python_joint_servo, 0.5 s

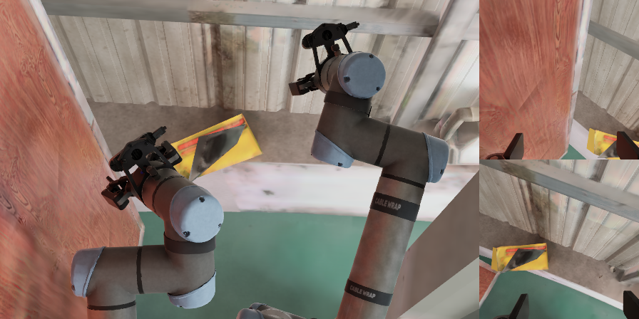R joints 53 -102 81 -95 -75 -36, 506 -337 1383, 50 -5 -87, 3 -100 8, 88. L joints -106 -67 -89 -74 117 -31, 408 89 1446, 67 29 -69, 41 -91 2, 88. Camera -95 33 2564, 37 -12 -92, -31 -95 0
right.servo_j([0.933, -1.785, 1.422, -1.663, -1.313, -0.636])
right.gripper.move(0.088)
left.servo_j([-1.848, -1.177, -1.553, -1.293, 2.045, -0.537])
left.gripper.move(0.088)

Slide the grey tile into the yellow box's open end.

right.servo_j([1.016, -1.595, 1.743, -2.277, -1.373, -0.639])
left.servo_j([-1.890, -1.513, -1.483, -1.259, 2.064, -0.946])
